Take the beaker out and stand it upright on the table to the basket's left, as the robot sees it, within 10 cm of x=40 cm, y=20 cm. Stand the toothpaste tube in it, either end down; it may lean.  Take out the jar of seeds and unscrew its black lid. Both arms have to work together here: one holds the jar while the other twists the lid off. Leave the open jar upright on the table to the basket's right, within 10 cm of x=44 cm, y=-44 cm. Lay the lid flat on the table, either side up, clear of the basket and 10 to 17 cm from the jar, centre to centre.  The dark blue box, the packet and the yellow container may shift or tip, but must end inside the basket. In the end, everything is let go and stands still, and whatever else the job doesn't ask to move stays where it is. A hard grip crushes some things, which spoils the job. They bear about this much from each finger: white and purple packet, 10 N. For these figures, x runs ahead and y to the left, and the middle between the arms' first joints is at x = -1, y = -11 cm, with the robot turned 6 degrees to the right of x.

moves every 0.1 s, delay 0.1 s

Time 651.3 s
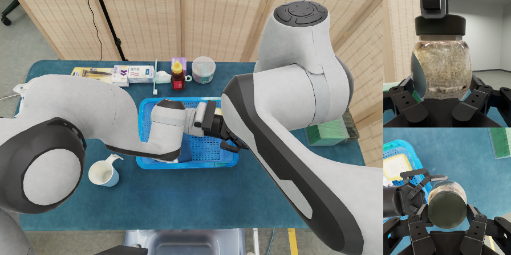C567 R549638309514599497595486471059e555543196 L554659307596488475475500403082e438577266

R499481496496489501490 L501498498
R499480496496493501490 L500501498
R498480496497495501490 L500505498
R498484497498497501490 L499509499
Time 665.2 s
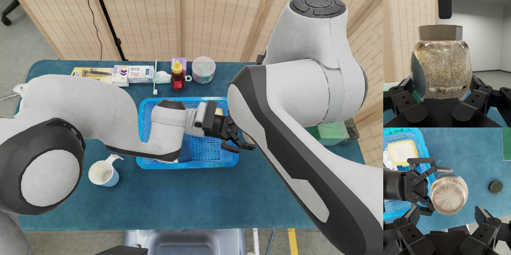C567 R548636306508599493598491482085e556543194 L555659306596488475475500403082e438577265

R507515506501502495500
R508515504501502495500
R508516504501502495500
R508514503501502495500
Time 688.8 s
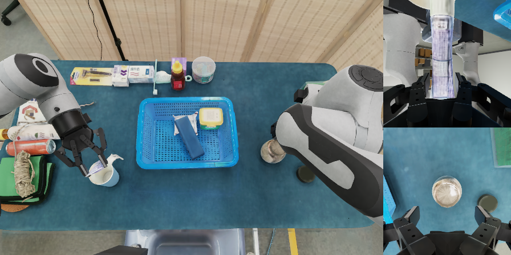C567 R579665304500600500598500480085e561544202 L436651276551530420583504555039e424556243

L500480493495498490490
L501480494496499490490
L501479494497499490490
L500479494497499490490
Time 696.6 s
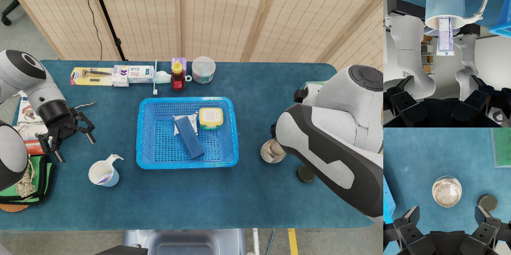C567 R579665304500600500598500480085e561544202 L422656289556516419582500557085e415573260

L503499500
hold
hold
hold
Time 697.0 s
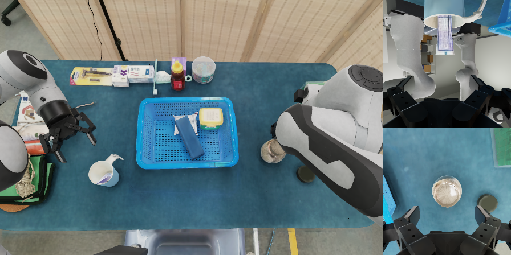C567 R579665304500600500598500480085e561544202 L422656289556516419582500557085e415573260

hold
hold
L501502501
L500502501
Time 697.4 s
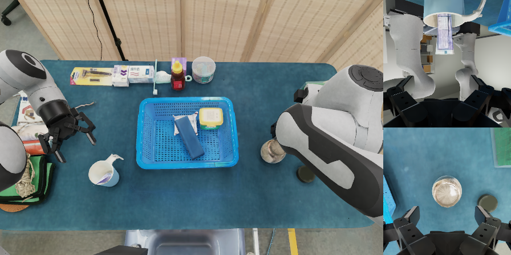C567 R579665304500600500598500480085e561544202 L422655289557516419582500558085e415572260

L500502501
L500502501
L500502501
L500502501
L500502501
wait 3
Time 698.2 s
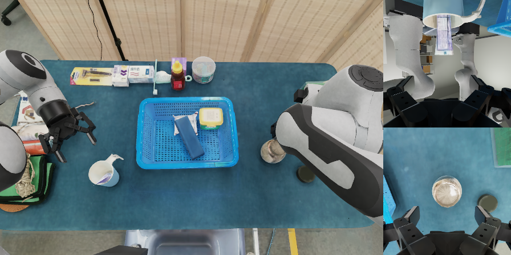C567 R579665304500600500598500480085e561544202 L422656289557517420582500558085e415572259

hold
hold
hold
hold
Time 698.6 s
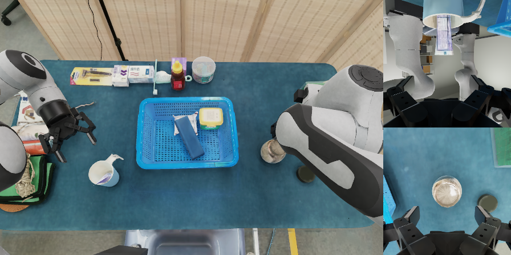C567 R579665304500600500598500480085e561544202 L422656289557517420582500558085e415572259

done
